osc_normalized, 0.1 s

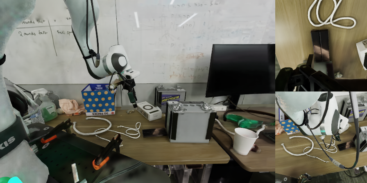R 550 12 202, 15 -25 -96, 89 46 2, 88. Camera -10 -283 492, 85 43 -31, 44 -90 -1

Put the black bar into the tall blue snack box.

[-0.003, -0.042, -0.082, -0.021, -0.009, 0.004, -1.00]
